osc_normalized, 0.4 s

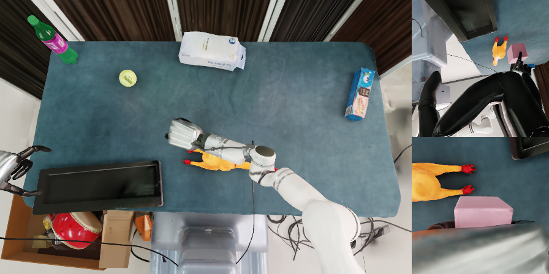R 503 81 123, 7 9 -99, 21 97 11, 67, tips -20 83 130, -31 139 143, -31 76 88, -43 82 70, -59 83 59. L 369 449 268, -4 -76 -65, 97 -18 16, 104, tips 31 65 137, 45 159 139, 41 79 87, 54 82 72, 65 80 56. Camera 300 -8 899, 25 2 -97, -1 -100 -2

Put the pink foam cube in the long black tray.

[-0.215, 0.293, -0.003, -0.008, -0.003, 0.146, 0.56, 0.000, 0.000, 0.000, 0.000, 0.000, 0.000, 0.000, 0.000, 0.000, 0.000, 0.000, 0.000, 0.000, 0.000, 0.000, 0.000, 0.000, 0.000, 0.000, 0.000, 0.000, -1.00, 0.000, 0.000, 0.000, 0.000, 0.000, 0.000, 0.000, 0.000, 0.000, 0.000, 0.000, 0.000, 0.000, 0.000, 0.000]
